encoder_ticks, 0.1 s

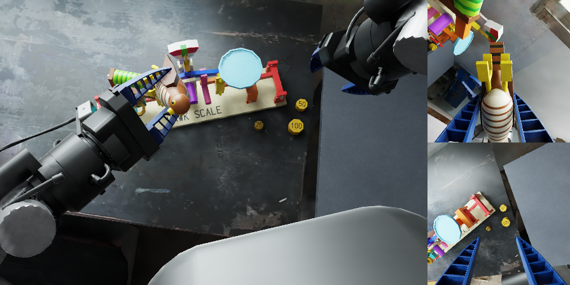R joints -38 -67 21 -116 -72 90 -4, 385 -254 194, 23 11 -97, -64 -73 -23, 57. L joints -21 57 -42 -120 101 3 15, 402 5 261, 55 -83 -10, 58 29 76, 46. Camera 126 7 869, 28 -7 -96, -23 -97 0
1619,1282,2284,728,1224,3068,2002,57,1806,2694,1575,688,3199,2086,2216,46

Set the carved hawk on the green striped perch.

1619,1282,2284,728,1224,3068,2002,58,1835,2719,1596,687,3317,2014,2266,0
